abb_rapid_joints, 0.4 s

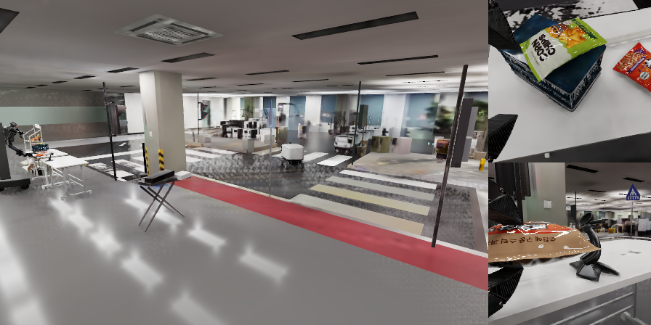R joints 31 -26 -16 -71 -140 -3 35, 249 -679 72, 78 -61 -14, -11 9 -99, 53. L joints -138 136 -121 -142 -15 -1 -83, 314 398 355, 48 -12 -87, -84 21 -50, 79. Camera -1186 -7449 1100, 77 60 -22, 62 -79 0
T_ROB_R: MoveAbsJ [30.7,-26.0,-16.2,-70.8,-139.5,-3.4,34.5], vmax, fine, tool0;
T_ROB_R: g_MoveTo 53.3;
T_ROB_L: MoveAbsJ [-137.8,135.9,-120.7,-142.5,-15.0,-1.4,-83.3], vmax, fine, tool0;
T_ROB_L: g_MoveTo 79.1;

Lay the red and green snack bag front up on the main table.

T_ROB_R: MoveAbsJ [30.5,-26.2,-16.4,-70.7,-139.4,-3.3,34.8], vmax, fine, tool0;
T_ROB_R: g_MoveTo 48.0;
T_ROB_L: g_MoveTo 80.0;
